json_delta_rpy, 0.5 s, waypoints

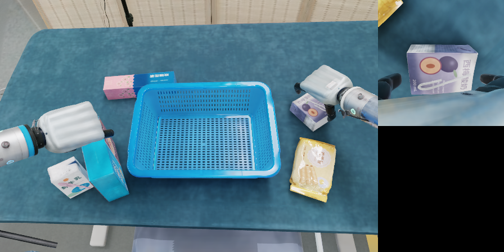R 500 -253 51, 5 -2 -100, 78 62 3, 98, tips -12 72 136, -19 157 139, -24 80 87, -36 83 68, -53 81 63. L 303 284 165, 18 12 -98, 46 -89 -3, 59, tips 4 85 127, 19 135 143, 23 75 89, 35 81 71, 51 82 61. Camera 3 -1 712, 53 10 -84, 8 -99 -7

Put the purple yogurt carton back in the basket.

{"right": {"position": {"x": -2.1, "y": 1.1, "z": -22.9}, "rotation": {"roll": 0.2, "pitch": 0.5, "yaw": 0.3}, "grip": 0.56, "thumb": {"thumb_x": 1.1, "thumb_y": 7.8, "thumb_z": -4.2}, "index": {"index_x": -1.0, "index_y": -7.1, "index_z": 1.4}}, "left": {"position": {"x": 0.0, "y": -0.3, "z": -0.1}, "rotation": {"roll": 0.5, "pitch": 0.4, "yaw": -0.1}, "grip": 0.63, "thumb": {"thumb_x": -0.2, "thumb_y": 0.9, "thumb_z": -0.9}, "index": {"index_x": 0.0, "index_y": -0.9, "index_z": -0.1}}}
